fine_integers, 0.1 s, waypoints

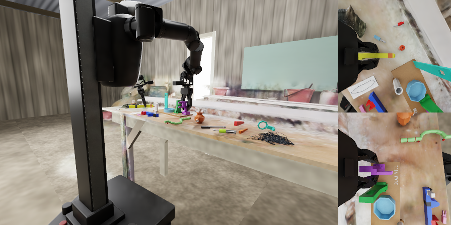R 501 -126 49, -2 1 -100, 18 98 0, 42. L 471 293 39, 21 -16 -97, -61 -79 0, 18. Camera -577 -840 258, 76 62 -18, 63 -77 0
50077,-12612,4920,-2848,-31057,-47,4162,47052,29327,3877,28753,-9752,3837,1788

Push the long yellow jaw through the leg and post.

50097,-12600,4926,-2892,-31068,3,4178,47061,29365,5275,28778,-9767,3792,400
